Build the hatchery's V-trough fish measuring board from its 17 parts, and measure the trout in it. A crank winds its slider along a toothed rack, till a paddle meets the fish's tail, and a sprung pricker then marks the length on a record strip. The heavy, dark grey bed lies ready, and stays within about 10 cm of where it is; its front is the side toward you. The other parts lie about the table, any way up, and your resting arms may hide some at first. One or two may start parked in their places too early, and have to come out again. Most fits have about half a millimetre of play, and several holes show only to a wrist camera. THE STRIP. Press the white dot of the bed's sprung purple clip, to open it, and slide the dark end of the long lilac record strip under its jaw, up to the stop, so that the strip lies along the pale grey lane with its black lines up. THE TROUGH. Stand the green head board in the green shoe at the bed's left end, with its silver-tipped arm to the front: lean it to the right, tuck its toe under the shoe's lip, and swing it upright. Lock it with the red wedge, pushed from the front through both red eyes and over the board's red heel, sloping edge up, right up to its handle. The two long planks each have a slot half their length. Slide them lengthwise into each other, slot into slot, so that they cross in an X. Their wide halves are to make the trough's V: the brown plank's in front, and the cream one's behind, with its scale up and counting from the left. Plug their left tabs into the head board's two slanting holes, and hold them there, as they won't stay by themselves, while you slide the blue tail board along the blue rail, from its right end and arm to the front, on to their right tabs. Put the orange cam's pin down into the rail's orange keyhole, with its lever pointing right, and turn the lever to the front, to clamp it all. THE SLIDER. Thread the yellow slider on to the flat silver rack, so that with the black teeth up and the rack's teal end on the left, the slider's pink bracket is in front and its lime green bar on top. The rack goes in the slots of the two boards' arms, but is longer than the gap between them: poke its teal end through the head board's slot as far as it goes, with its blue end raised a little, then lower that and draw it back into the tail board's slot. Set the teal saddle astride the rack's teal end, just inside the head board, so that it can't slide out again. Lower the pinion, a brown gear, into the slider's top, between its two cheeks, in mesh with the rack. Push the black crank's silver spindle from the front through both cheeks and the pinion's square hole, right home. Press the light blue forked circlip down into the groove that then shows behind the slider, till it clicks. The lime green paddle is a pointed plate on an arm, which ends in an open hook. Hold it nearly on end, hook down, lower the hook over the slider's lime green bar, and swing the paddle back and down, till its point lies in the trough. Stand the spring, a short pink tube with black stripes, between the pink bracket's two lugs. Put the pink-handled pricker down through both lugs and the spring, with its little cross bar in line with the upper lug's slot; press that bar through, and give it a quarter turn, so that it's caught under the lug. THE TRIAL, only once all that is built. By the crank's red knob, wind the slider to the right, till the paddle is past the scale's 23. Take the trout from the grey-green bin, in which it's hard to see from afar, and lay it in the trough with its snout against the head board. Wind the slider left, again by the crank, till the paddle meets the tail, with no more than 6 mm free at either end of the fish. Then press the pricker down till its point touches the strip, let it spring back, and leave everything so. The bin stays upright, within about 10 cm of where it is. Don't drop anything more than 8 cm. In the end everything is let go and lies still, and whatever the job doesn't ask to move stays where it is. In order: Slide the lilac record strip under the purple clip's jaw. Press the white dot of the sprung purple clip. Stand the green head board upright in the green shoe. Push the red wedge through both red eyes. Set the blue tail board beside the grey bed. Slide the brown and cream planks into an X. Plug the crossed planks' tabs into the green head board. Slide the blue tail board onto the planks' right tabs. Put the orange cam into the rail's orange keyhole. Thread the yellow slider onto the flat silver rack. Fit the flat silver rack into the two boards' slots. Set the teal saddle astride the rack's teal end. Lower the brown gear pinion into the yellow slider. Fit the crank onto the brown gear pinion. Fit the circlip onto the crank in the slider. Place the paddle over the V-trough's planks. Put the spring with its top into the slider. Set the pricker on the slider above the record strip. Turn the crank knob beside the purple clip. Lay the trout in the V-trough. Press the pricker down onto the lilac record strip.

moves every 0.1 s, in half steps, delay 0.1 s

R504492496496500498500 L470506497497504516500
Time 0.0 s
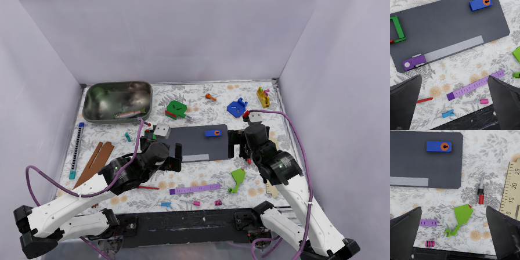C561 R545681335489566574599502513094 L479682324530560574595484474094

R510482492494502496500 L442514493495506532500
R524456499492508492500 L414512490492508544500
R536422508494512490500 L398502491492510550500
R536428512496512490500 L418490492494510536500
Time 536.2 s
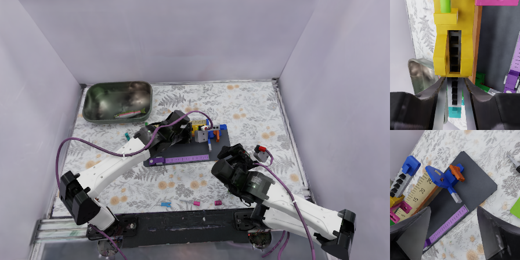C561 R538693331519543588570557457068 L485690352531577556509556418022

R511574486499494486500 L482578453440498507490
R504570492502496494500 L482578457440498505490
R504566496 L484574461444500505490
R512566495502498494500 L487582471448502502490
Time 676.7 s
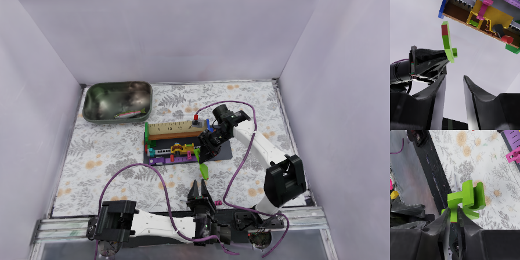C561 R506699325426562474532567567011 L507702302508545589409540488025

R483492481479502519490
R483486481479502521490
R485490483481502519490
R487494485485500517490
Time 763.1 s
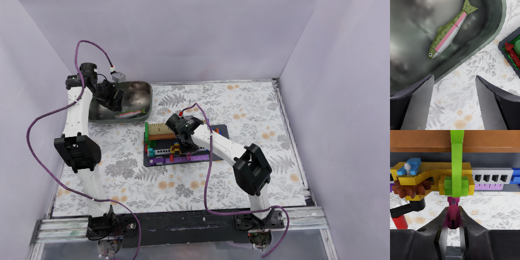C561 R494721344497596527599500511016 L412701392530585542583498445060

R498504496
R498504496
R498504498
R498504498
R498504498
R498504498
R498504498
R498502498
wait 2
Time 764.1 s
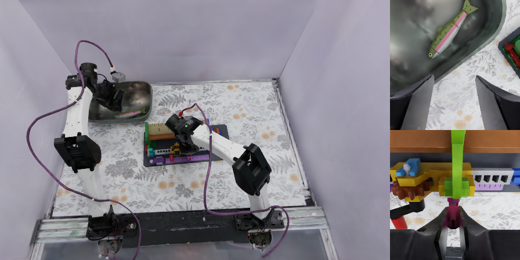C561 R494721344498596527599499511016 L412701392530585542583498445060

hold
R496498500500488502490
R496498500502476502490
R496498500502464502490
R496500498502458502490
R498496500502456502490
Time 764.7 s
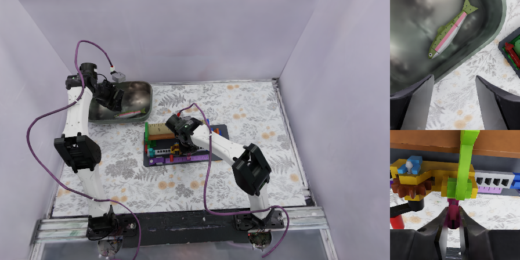C561 R494722344496596527598498521016 L412701392530585542583498445060

R500494502502456502490
R500494502502454502490
R500494502502454502490
R500494500502454504490
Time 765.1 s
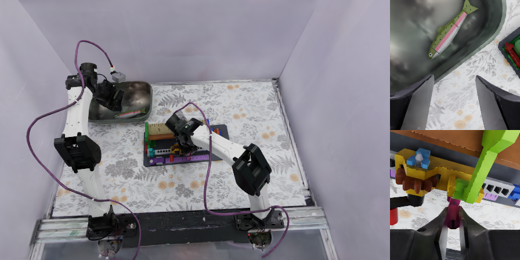C561 R493722344492596526591497540016 L412701392530585542583498445060

R500494498502454504490
R498494498502454504490
R500494498502452502490
R500494498500452502490
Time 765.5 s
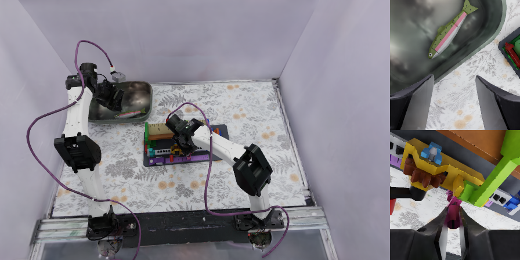C561 R493722343487596524581497559016 L412701392530585542583498445060

R500494500500452502490
R500494498500454502490
R500494498500454504490
R502494498500452502490
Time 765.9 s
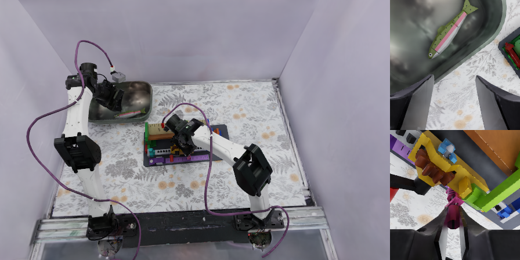C561 R493722342483596521566496575016 L412701392530585542583498445060

R502494498500452502490
R502494498500452502490
R502494498500454504490
R502494498500454504490
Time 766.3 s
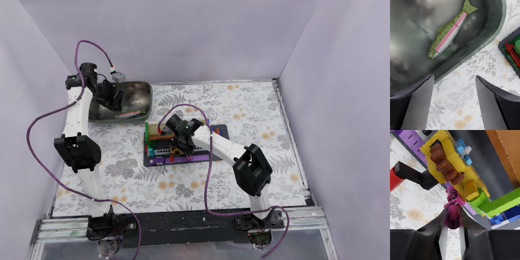C561 R492722342480596517549495587016 L412701392530585542583498445060

R502494498498454502490
R502494498498452502490
R502494498498452502490
R502494498498454502490
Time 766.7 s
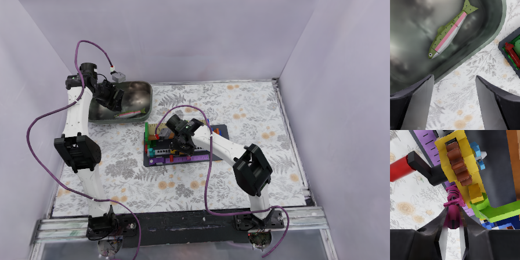C561 R493722341477597512529495596016 L412701392530585542583498445060

R504494498496454502490
R504494498496454502490
R502494498496454502490
R502494500496458502490
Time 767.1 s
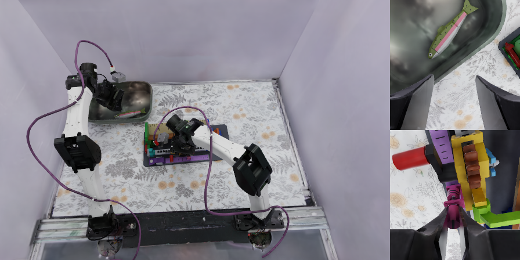C561 R493722340475597508508494600016 L412701392530585542583498445060

R502494500496462502490
R502494502496472502490
R502494502496482502490
R502492502496490502490
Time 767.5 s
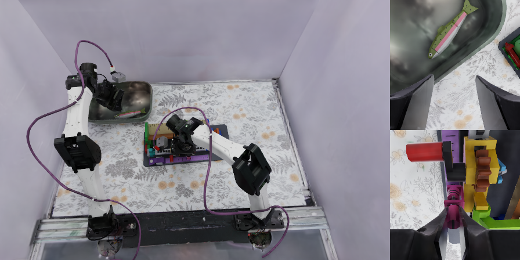C561 R493722340475597503491494599016 L412701392530585542583498445060

R502494502496496504490
R502494502
R502494502
R502494502
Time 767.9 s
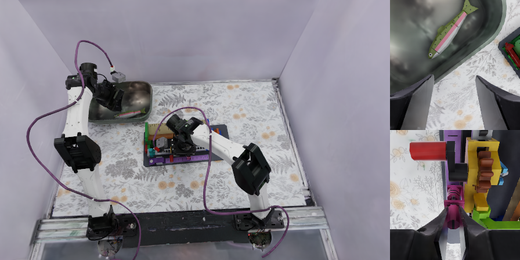C561 R493722340475597502488495599016 L412701392530585542583498445060

R502494502
R502494502
R502496502
hold
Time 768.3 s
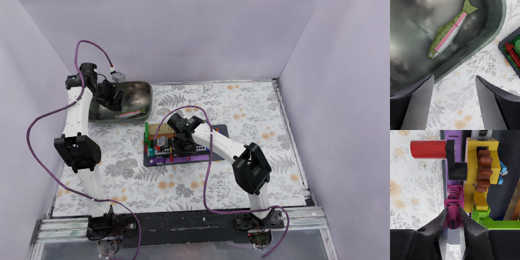C561 R493722340474596500488496599016 L412701392530585542583498445060

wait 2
R498494498
R496490494504500498490
R496490494504500498515
R496492494504500498515
R498492496504500498514
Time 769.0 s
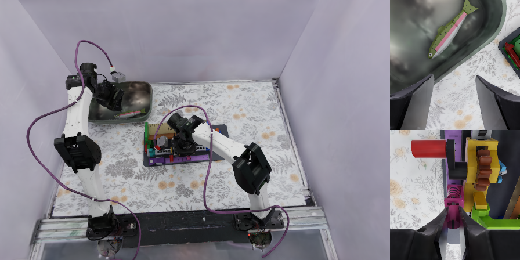C561 R493721340474596500488496599022 L412701392530585542583498445060

R498492496
R498492496
R498492496
R498492496
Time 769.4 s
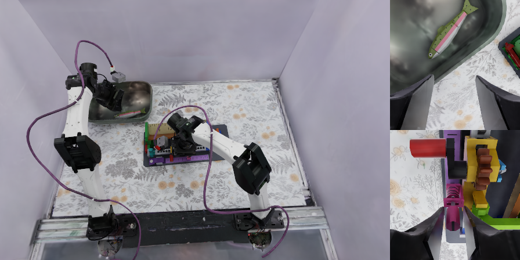C561 R493721340474597501488496599030 L412701392530585542583498445060

R506482494500500500500
R514472495498502500500
R514450501
R510428504502502504500
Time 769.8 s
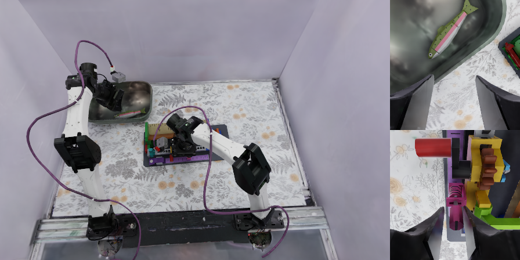C561 R494721339476597500487497599030 L412701392530585542583498445060

R512420501504512508500
R522426493504524510500
R523432483504538510500
R513436481505548512500
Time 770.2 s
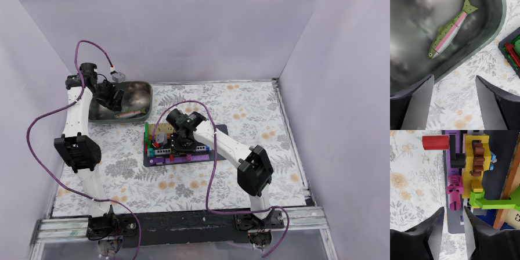C561 R494711339473596504491494599030 L412701392530585542583498445060

R495458482506554510500
R483480483506558508500
R465502484506558508500
R454510492508560510500
